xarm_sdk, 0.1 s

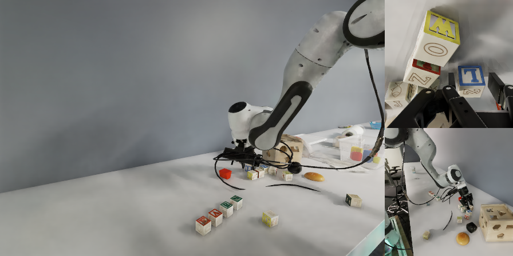R 580 -173 22, 10 -50 -86, 98 19 0, 47. Camera 142 590 372, 73 -66 -19, -67 -74 1
arm.set_servo_cartesian([579.7, -173.3, 22.2, 179.7, 30.8, 100.8])
arm.set_gripper_position(455)

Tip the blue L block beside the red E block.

arm.set_servo_cartesian([579.6, -173.4, 22.0, 179.7, 30.7, 100.7])
arm.set_gripper_position(462)
